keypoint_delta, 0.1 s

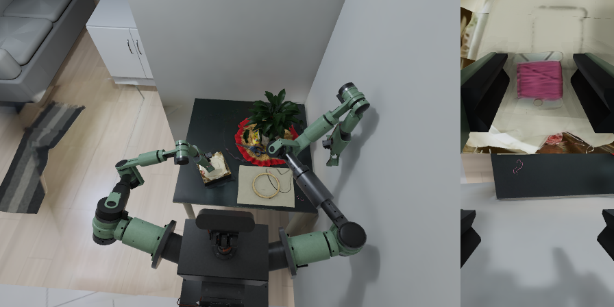R 447 985 566, 0 100 -1, 10 1 100, 75. L -102 1291 684, 34 92 17, 42 1 -91, 45. Camera 1360, 1 86 51, 100 -1 0

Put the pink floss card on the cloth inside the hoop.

L500500500497500506503500494
